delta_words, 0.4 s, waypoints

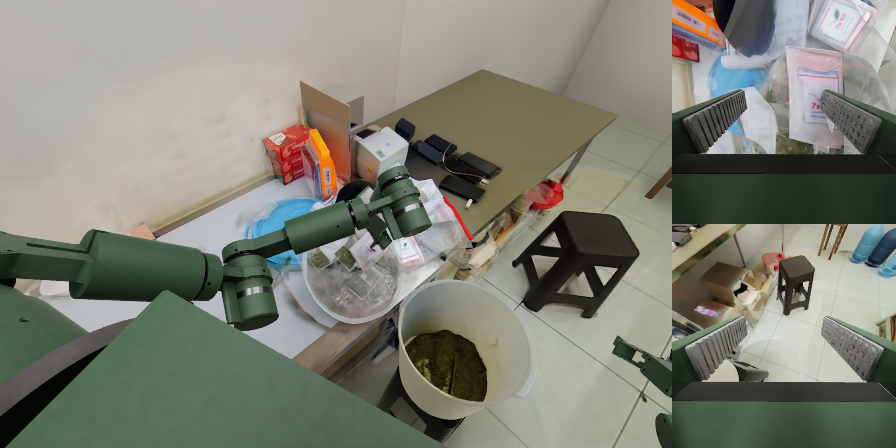R 669 747 282, 36 67 64, 87 0 -49, 85. L 48 681 589, -13 91 40, 70 37 -61, 85. Base. Head 26 48. Camera 888, -2 73 68, 100 3 0

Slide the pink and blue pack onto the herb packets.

R right 0 L right 15 down 15 near 10 close 1 B500500501 E500500
